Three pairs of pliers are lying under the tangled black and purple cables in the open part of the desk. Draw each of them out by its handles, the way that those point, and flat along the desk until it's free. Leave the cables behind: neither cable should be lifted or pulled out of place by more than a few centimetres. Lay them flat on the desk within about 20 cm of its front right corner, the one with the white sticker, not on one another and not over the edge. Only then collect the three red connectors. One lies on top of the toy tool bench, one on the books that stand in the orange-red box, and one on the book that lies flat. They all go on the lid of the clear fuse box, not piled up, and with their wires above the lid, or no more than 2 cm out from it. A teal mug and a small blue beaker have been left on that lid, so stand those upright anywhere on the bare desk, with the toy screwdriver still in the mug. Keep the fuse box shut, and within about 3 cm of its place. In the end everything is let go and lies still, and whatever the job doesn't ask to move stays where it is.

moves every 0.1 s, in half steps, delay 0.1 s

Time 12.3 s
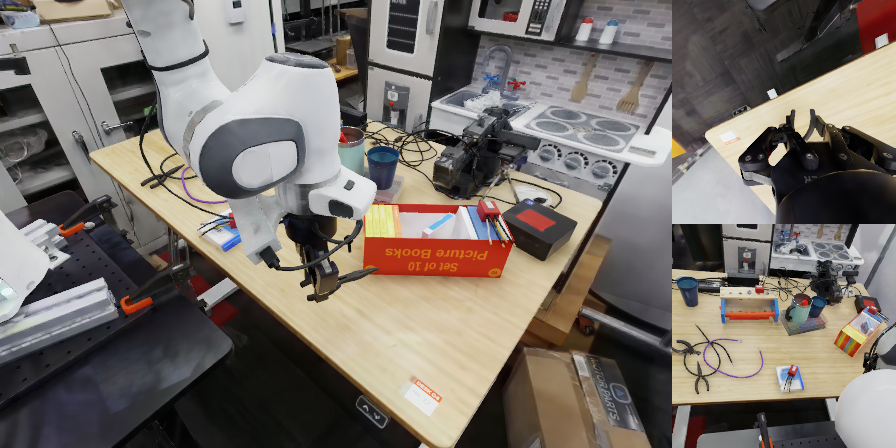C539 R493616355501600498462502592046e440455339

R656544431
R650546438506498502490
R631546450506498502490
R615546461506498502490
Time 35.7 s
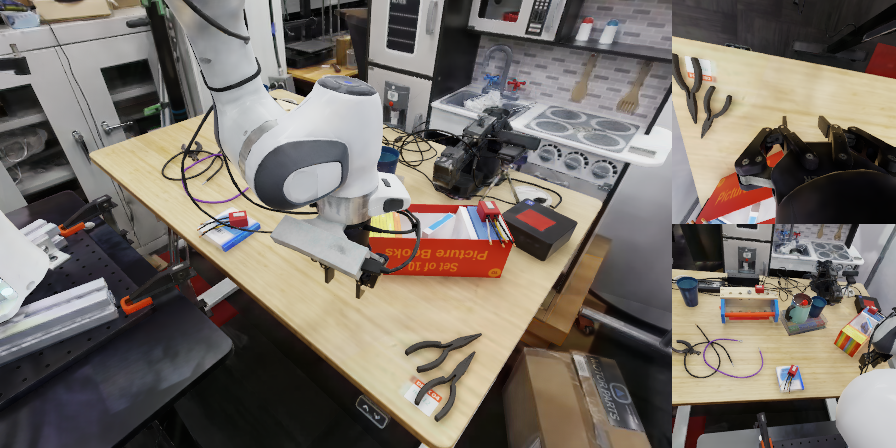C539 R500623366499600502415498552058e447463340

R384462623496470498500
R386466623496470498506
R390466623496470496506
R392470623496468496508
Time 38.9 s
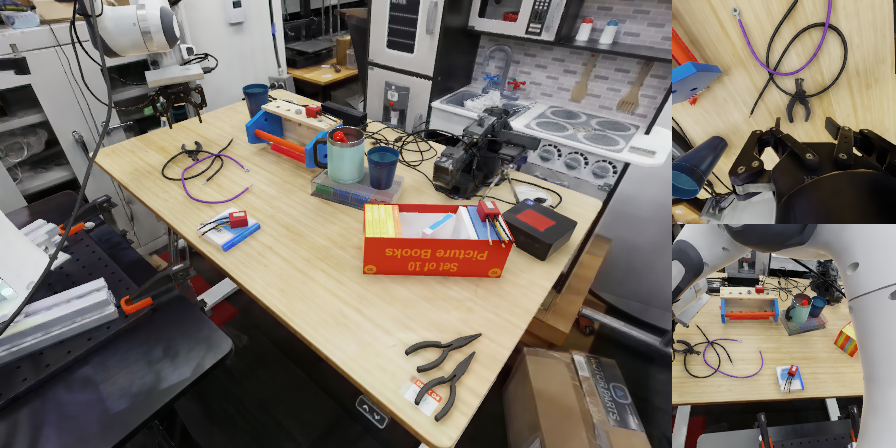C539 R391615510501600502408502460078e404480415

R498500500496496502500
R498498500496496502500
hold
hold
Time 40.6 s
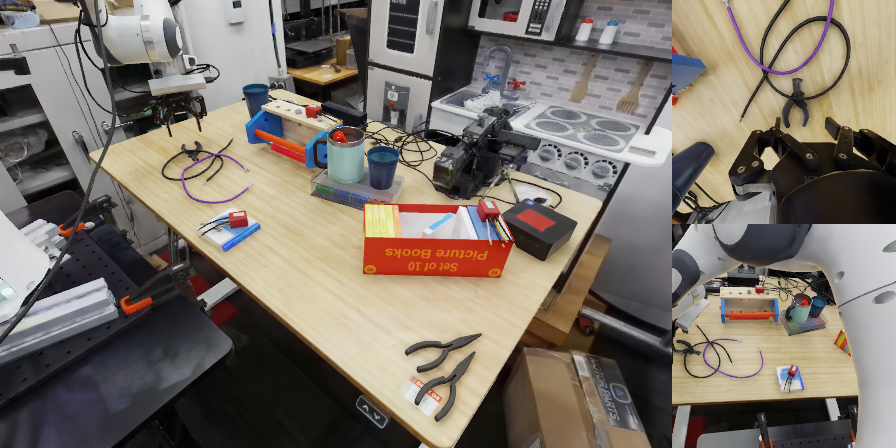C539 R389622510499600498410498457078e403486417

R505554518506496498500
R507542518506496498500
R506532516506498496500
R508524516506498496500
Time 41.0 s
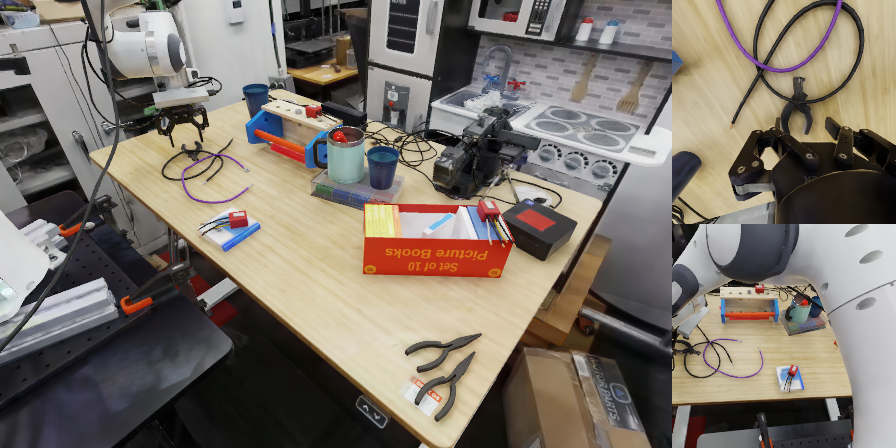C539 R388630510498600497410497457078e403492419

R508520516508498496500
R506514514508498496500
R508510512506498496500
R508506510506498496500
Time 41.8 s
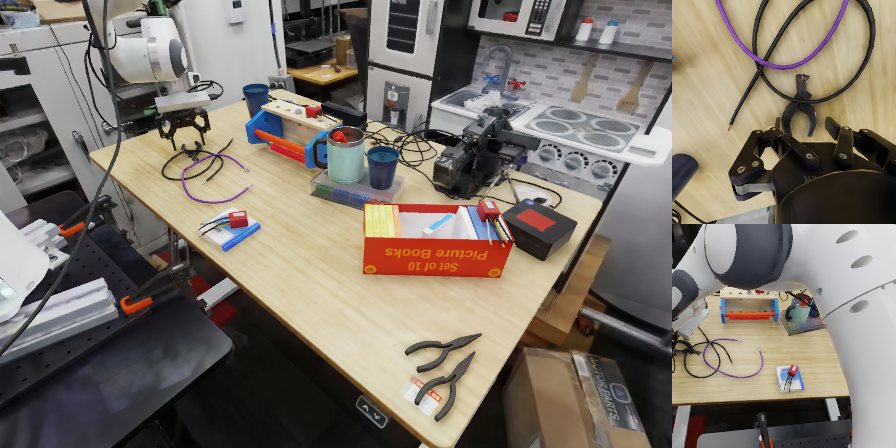C539 R389633511499600498410498456078e402495420

R502504504504500498460
R502502502502500498460
R500502500502500500460
R500500498500502500460
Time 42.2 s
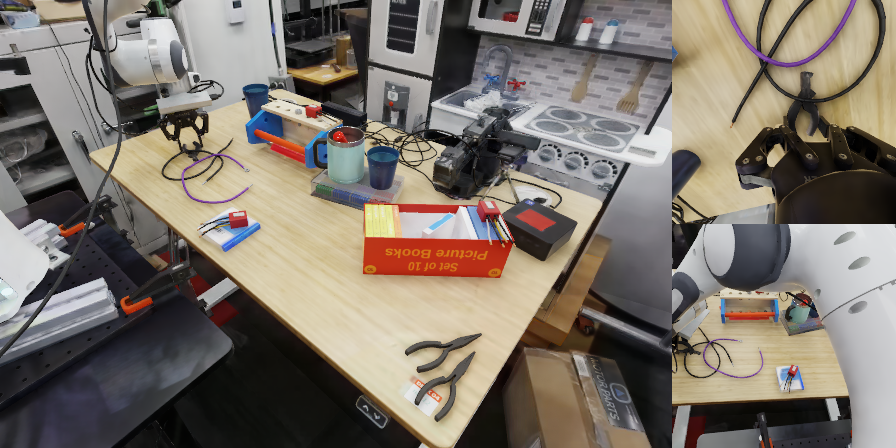C539 R389633512500600500411500455055e402495420

R500500498500502500460
R500500498500502500460
hold
hold
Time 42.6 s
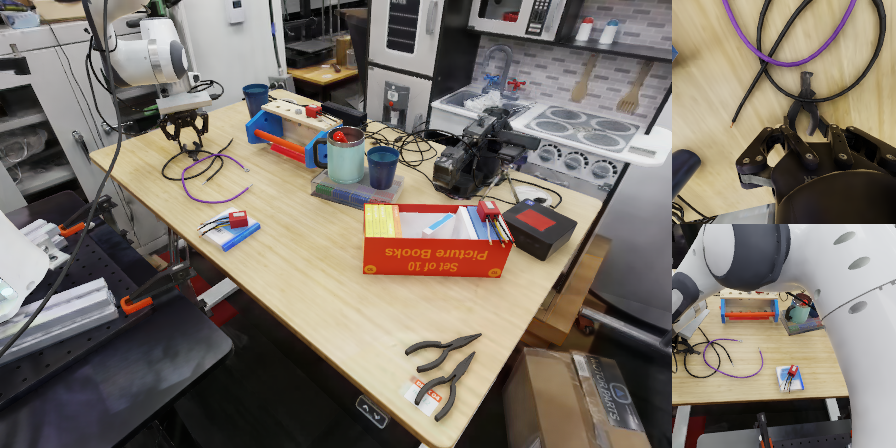C539 R389633512500600500410500455055e402495420

hold
hold
R494496504
R490492512
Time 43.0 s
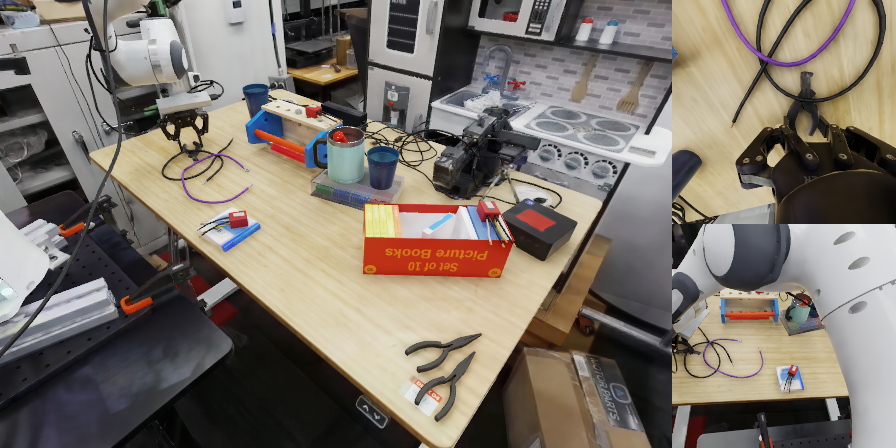C539 R389633512500600500410500456055e402495420

R483492529
R477490545
R470492563
R466496571
R466498569
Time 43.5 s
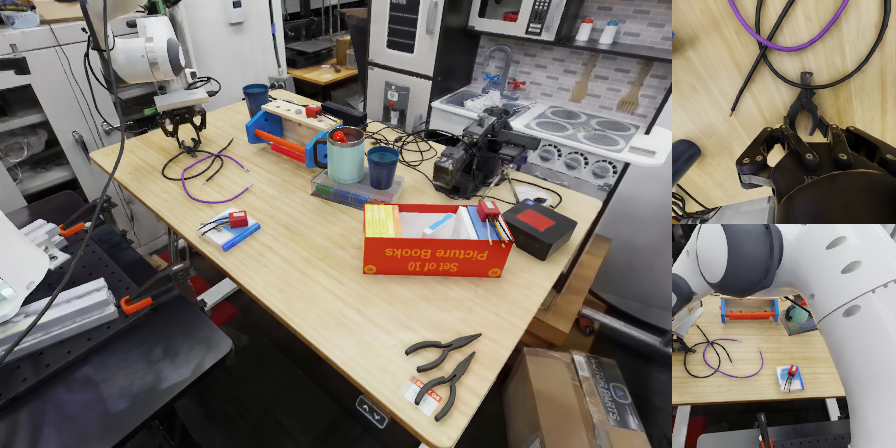C539 R387632517501600502411502455055e399498421

R466500565496502504490
R475490549494502504490
R483478537494500504490
R491462522494500506490
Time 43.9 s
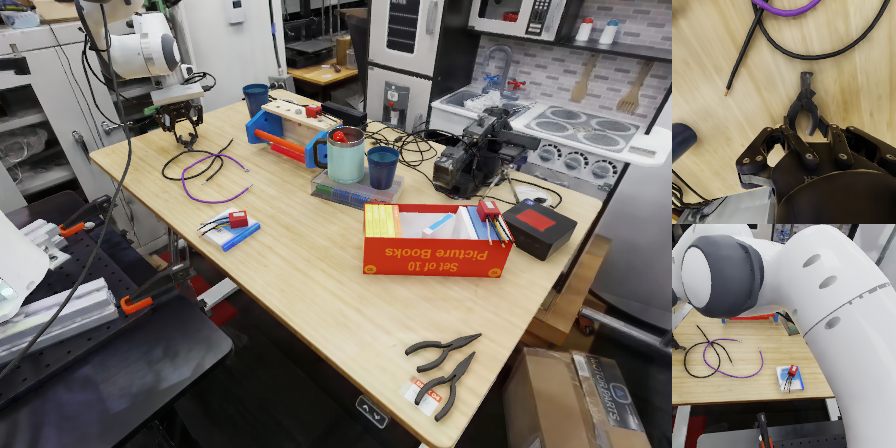C539 R382632525503600502410503456055e394505423

R494446512496498506490
R496444504494498506490
R498444496494496506490
R498454490492496506490
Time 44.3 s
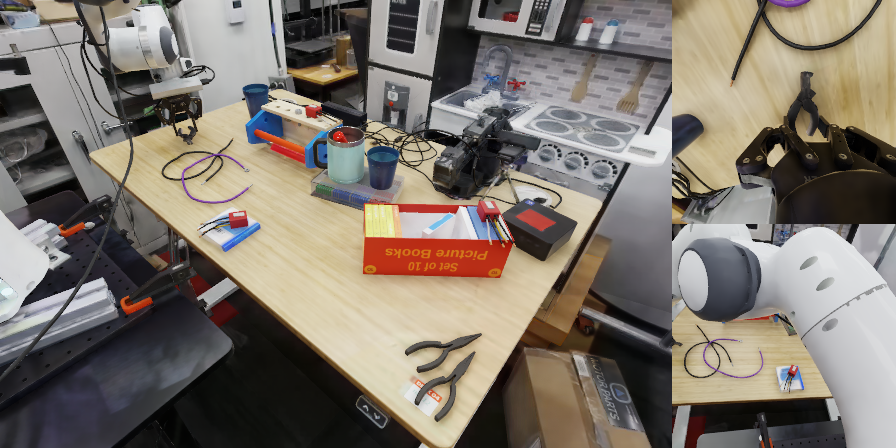C539 R382628529503600503410504457055e393505423

R498464486492496506490
R497474482492496506490
R495478480492496506490
R495480480492496506490
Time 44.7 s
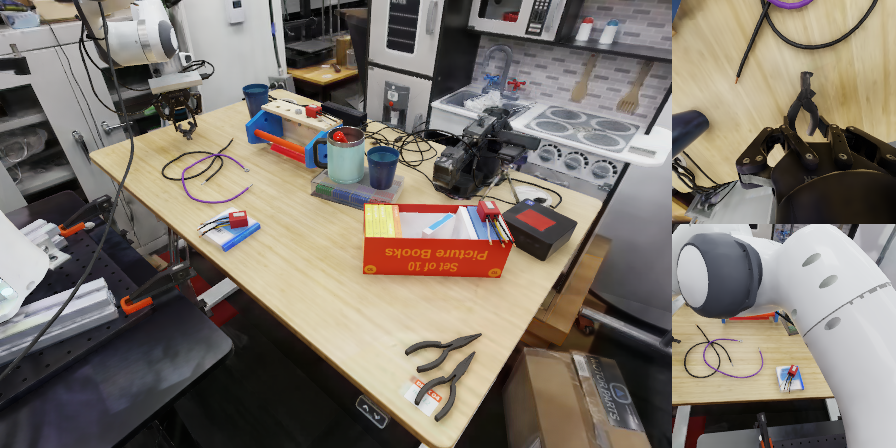C539 R382625530503600503410504458055e393504423

R495478482492496506490
R498478484492496504490
R500482488494498502490
R500490492
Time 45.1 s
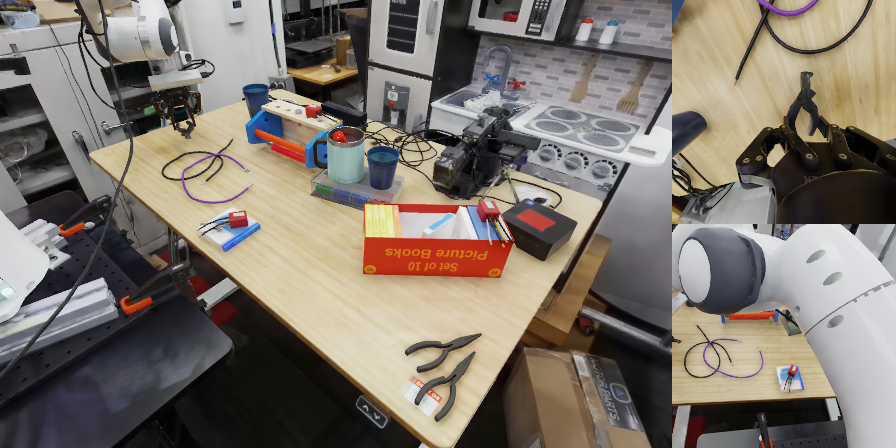C539 R382623528501600500410501456055e394502423

R498498496
R498504498
R500506500
R500506502
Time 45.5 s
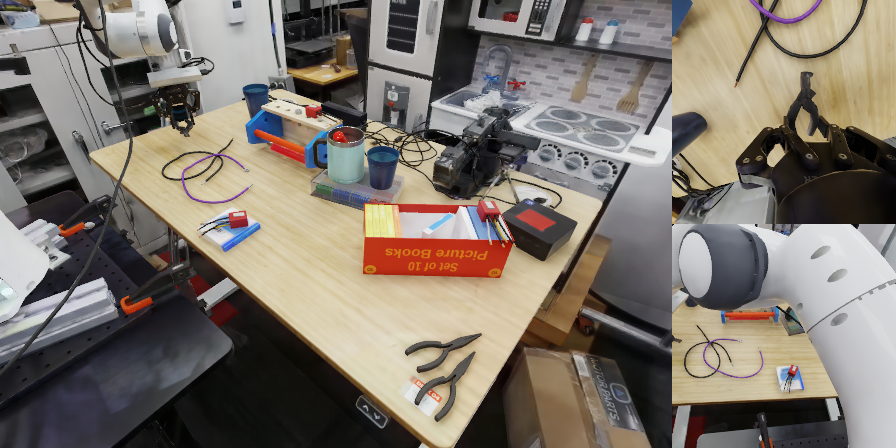C539 R381622527500600499410500456055e394501423

R502504506
R502502506
R502502506
R502502506
R502502506
R502502506
R508500496
R514496488
R529490463
R540484441
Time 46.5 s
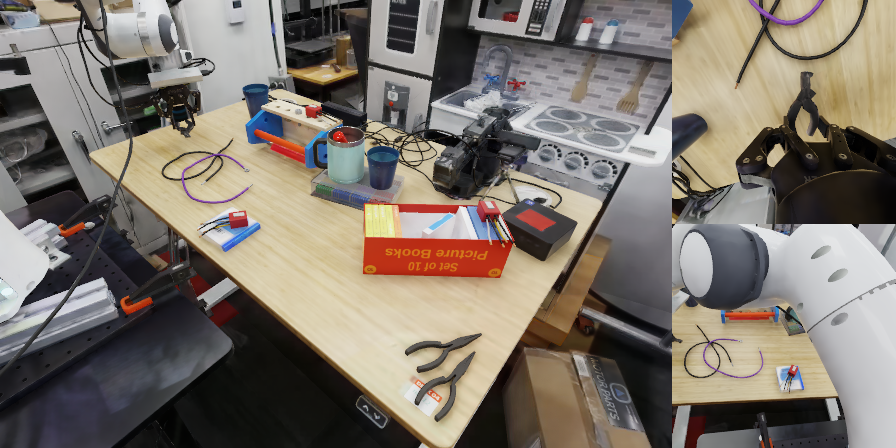C539 R382622527500600499410500456055e395500422

R561470406
R576458378
R592448349500496498490
R599442329500494498490
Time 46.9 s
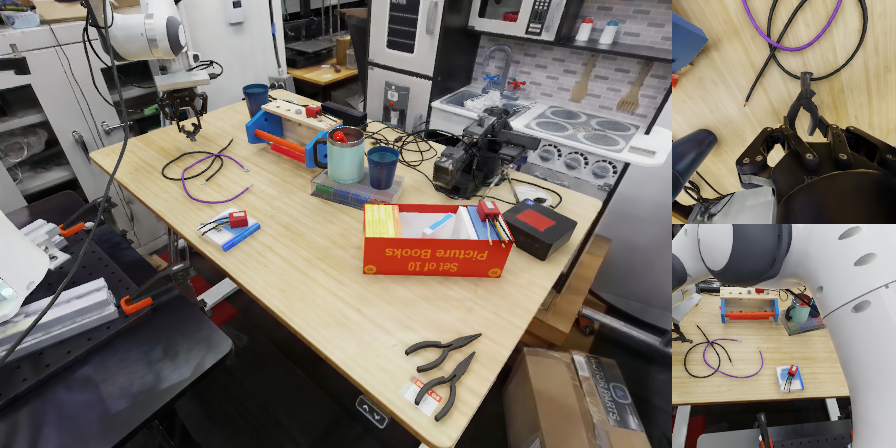C539 R391621518499600499409499458055e402491419

R603444315500492496490
R602450309502492496490
R600460307502492496490
R596468309502492496490
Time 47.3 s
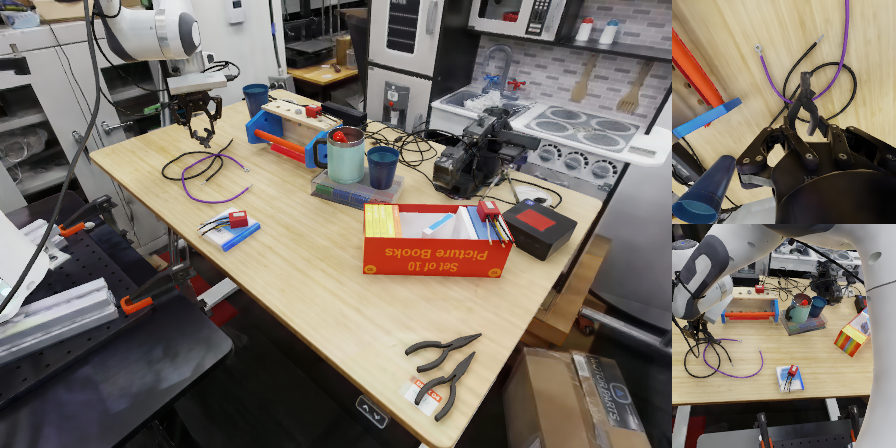C539 R407616496499600499410498457055e412474409

R595474315502492498490
R593478321502492498490
R593482327504492498490
R593484333504492498490
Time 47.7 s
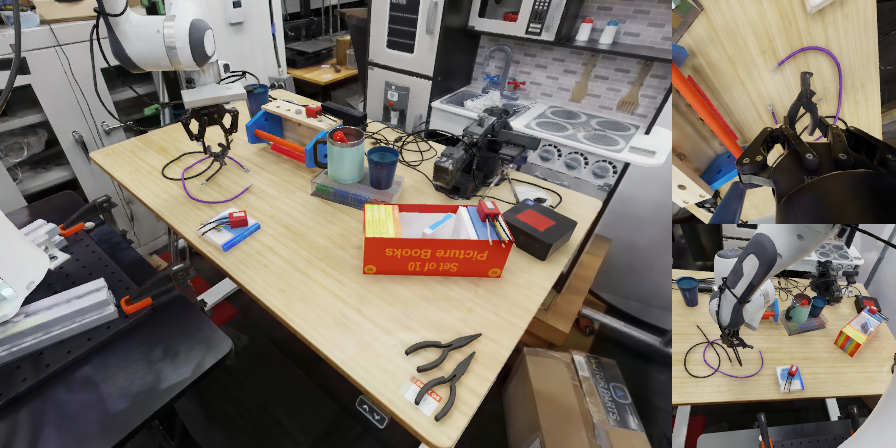C539 R424615470499600498410498456055e418463397

R591486335504492498490
R591486339504492498490
R591488343504492498490
R591488345504492498490
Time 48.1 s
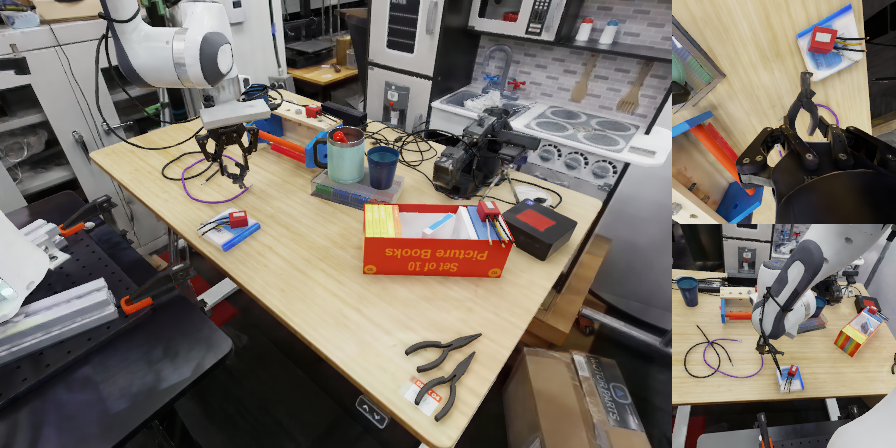C539 R440616446499600498411498455055e424457386

R592490347506492498490
R592490349506492498490
R590492351506492498490
R592494353504492498490
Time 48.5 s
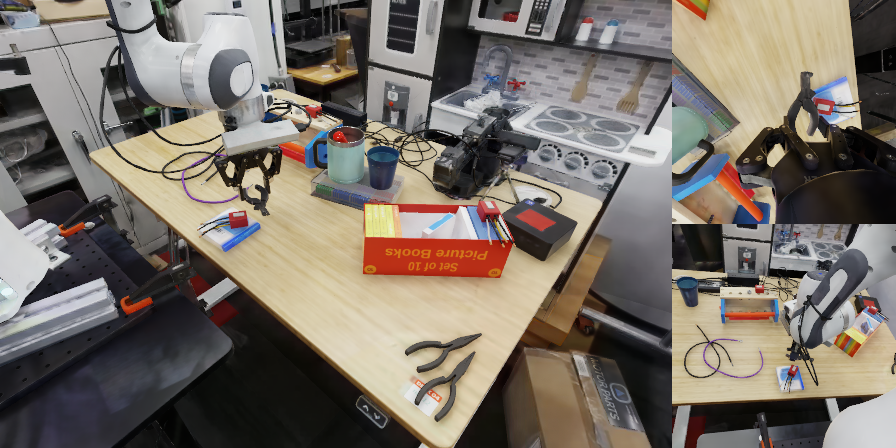C539 R456617422499600498411498454055e431454374

R592498357504492498490
R594500359506492498490
R594504361506490498490
R594508361506490498490
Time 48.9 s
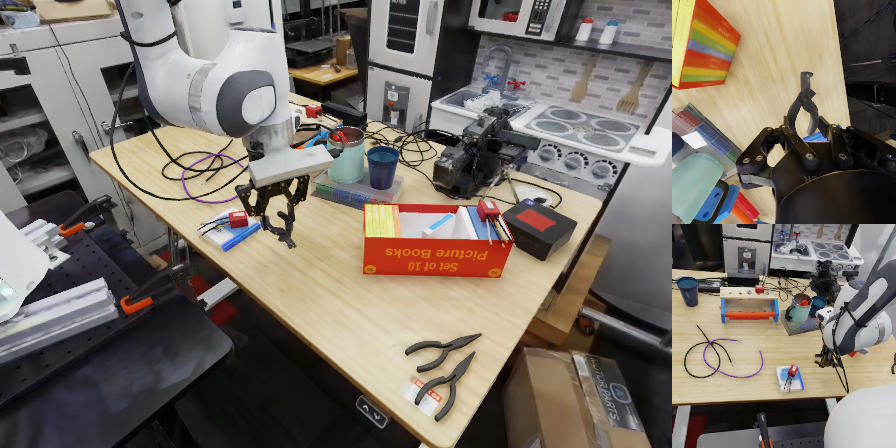C539 R472618398499600497412498453055e437454361

R596516363506492500490
R602522367506492500490
R604528369506492500490
R606534371504492500490
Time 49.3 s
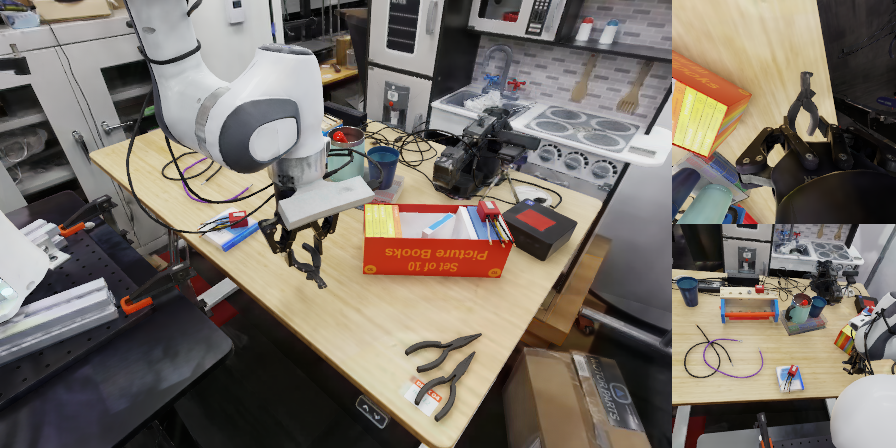C539 R486618374500600498413499452055e441456346

R604536377504492500490
R603538385504494502490
R591538403504494502490
R582538420504496502490
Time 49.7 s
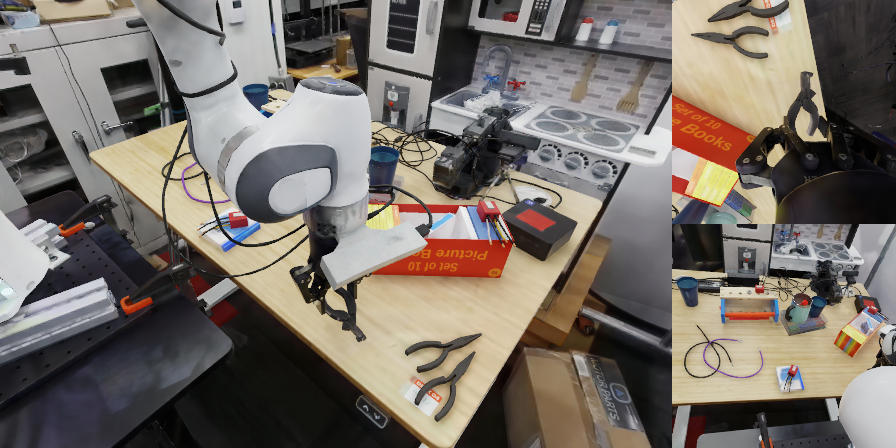C539 R501622351500600498413499450055e445461332

R566538444504496500490
R555536460504496500490
R541536479504496502490
R534536487504496502490
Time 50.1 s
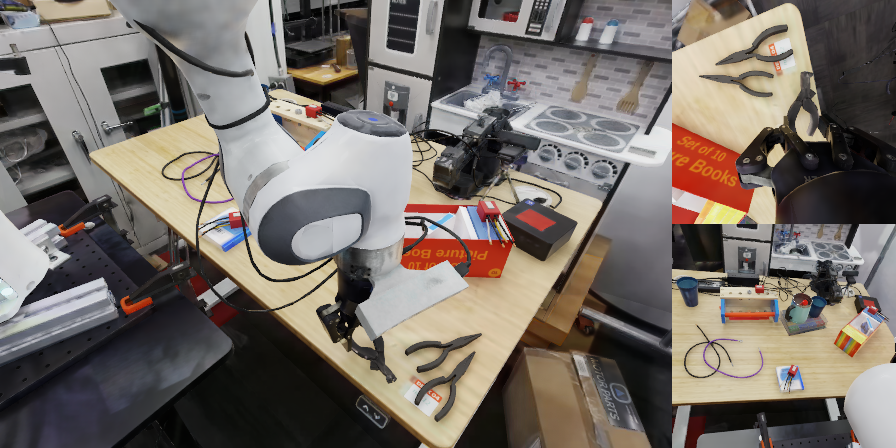C539 R510626339501600498414500450055e447467324

R524534497
R518534503
R512530508
R510526508
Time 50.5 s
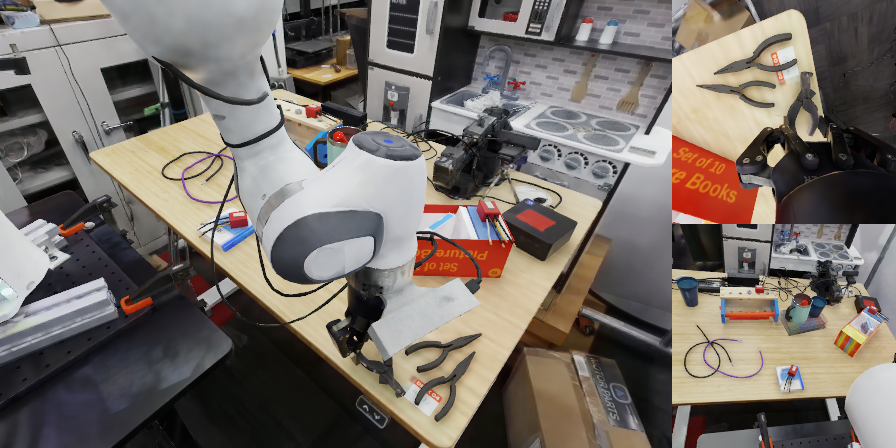C539 R512630337500600499414499449055e449471322

R510520508
R508514508
R508508506
R508506506
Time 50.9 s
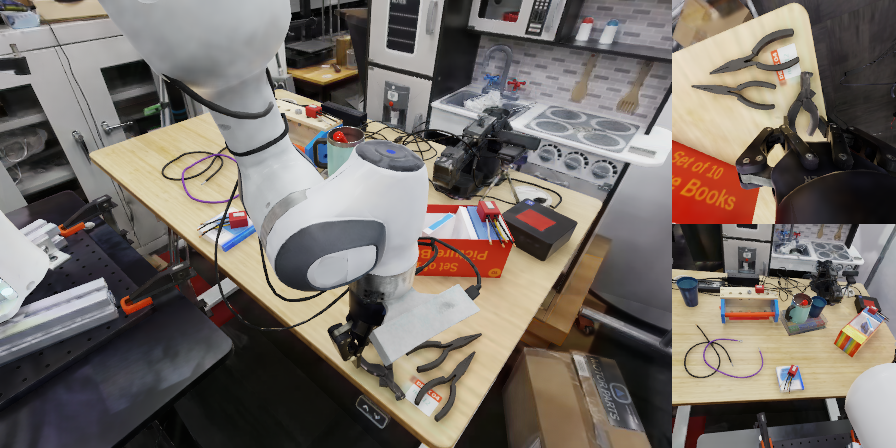C539 R513632337500600499414499449055e451473322

R508506506
R506506506
R506506508
R504504508
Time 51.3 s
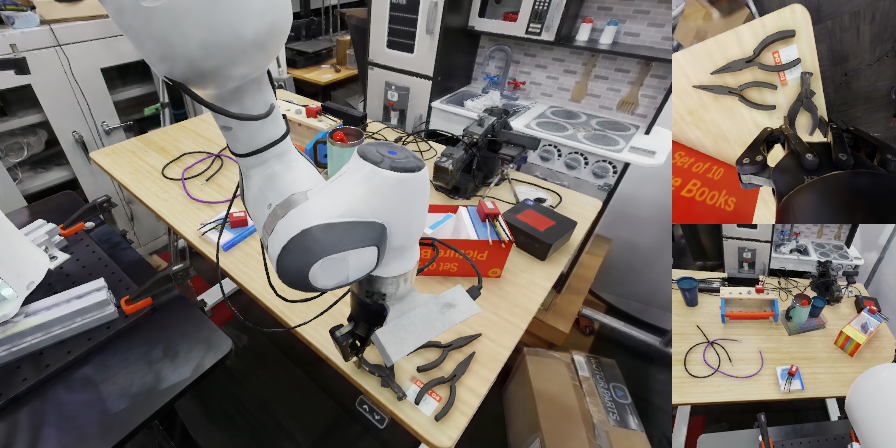C539 R513632337500600499414499449055e451474322

R502502506
R500502504
hold
hold
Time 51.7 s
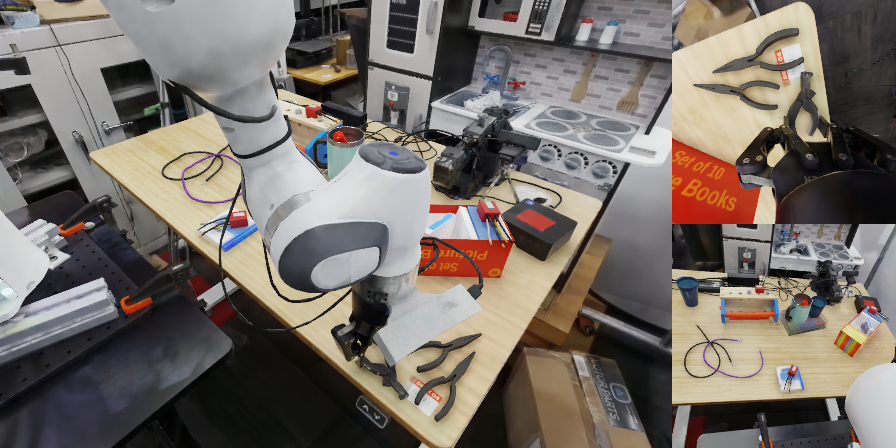C539 R514632337500600500414500448055e451474322

R498502502500500500514
R498502502500500500514
R498502502500500500514
R500500500500500500507
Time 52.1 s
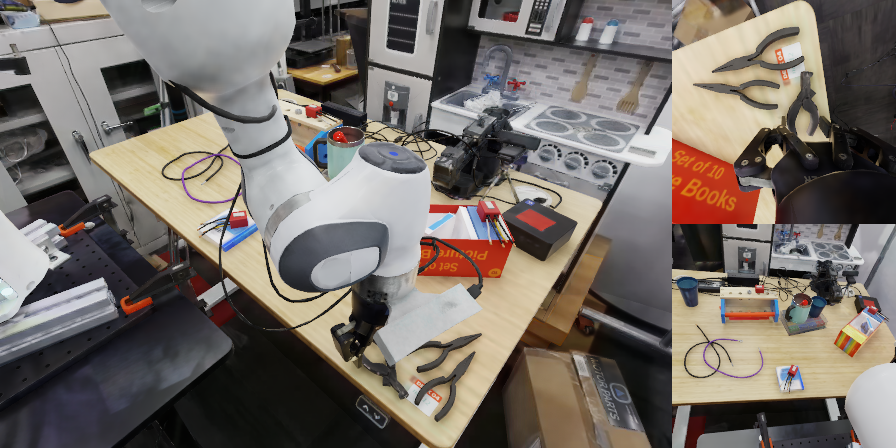C539 R513633338500600500414500448065e451474322

hold
R502498498
hold
hold
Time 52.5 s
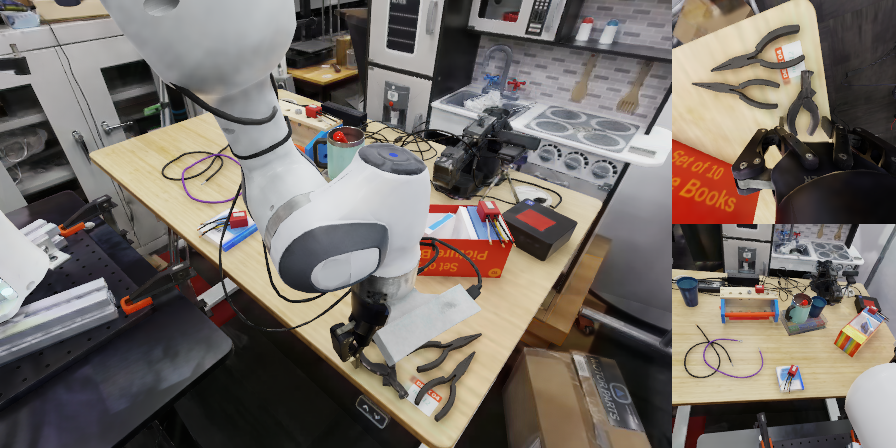C539 R513633338500600500414500448068e451474322

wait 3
R500486500
R500474500
R500452514
R499430526
R496406558
R488388584
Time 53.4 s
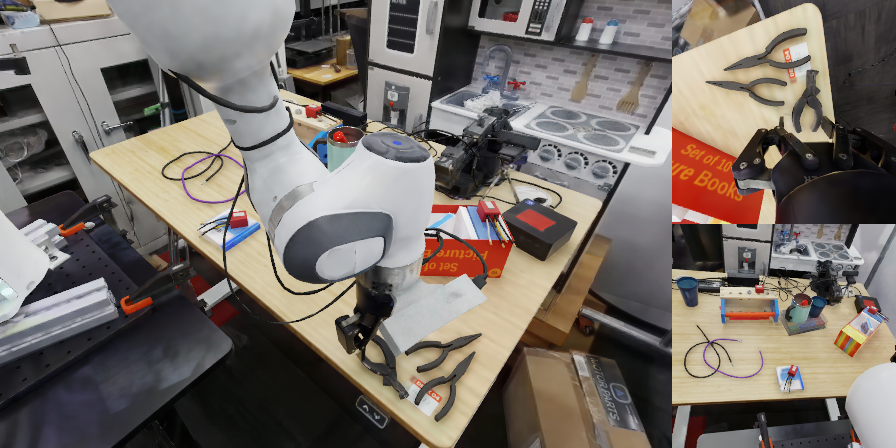C539 R516629340501600501415502448068e450472322

R485378616498504504500
R482376635496506504500
R480384649496506504500
R481394655494506504500
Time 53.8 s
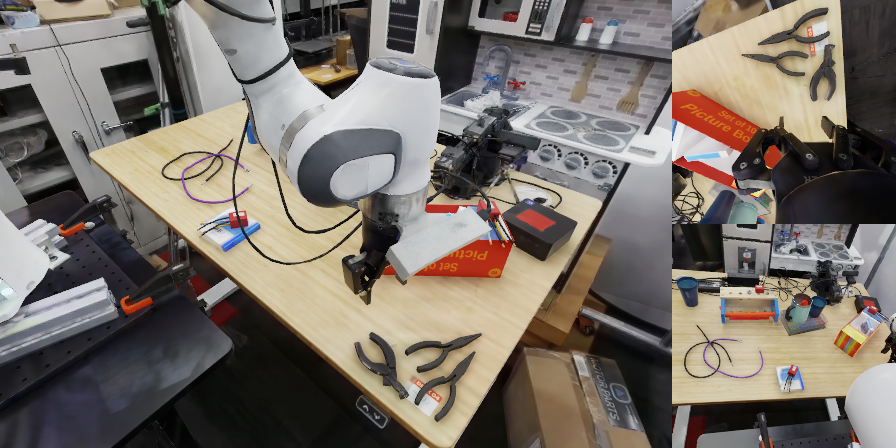C539 R518614358502600502415503447068e446463328

R483410659494508504487
R485422659494508504487
R493432660496508504481
R499440664496508502491
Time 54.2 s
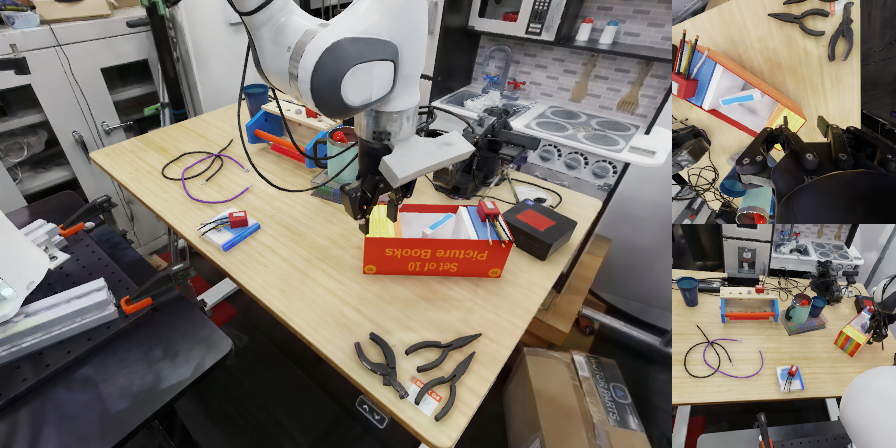C539 R517601383501600501415502447055e442457340

R503448668496508502484
R505454670498510502493
R503462676498510504490
R501472680498510504500
